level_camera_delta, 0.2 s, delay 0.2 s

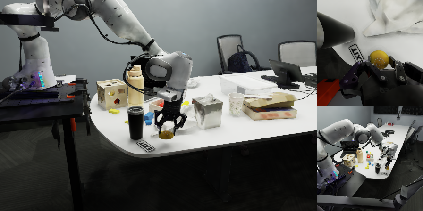R 33 505 1006, -18 98 2, 97 18 14, 60. Camera 559, 0 35 94, 100 0 0

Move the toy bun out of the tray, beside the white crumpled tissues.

R508535504502501497460
